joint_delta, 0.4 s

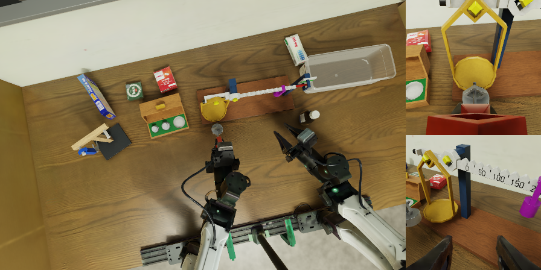R joints 15 70 22 36 -12 -5, 352 -126 195, 87 44 -23, 45 -89 0, 37. L joints -37 79 37 14 -25 -14, 359 77 173, 90 -12 -43, -13 -99 0, 14. Camera 330 135 935, 9 -1 -100, -22 -97 -1

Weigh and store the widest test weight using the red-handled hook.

R500500500500500500499 L538628616532510516486
